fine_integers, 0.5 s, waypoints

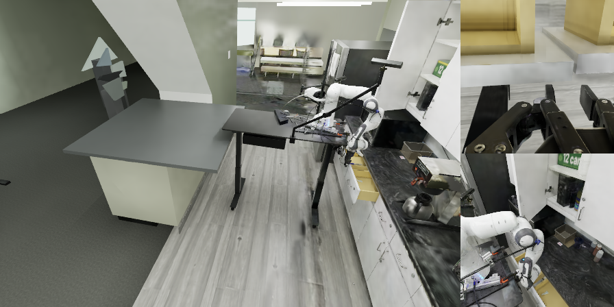R 269 -103 -57, -9 -17 -98, 8 -98 17, 34. Camera -323 -2318 1355, -24 81 -54, 96 28 0
26880,-10285,-5719,29644,1120,-1432,3365

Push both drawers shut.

26844,-10252,-5721,29681,901,-1552,3272
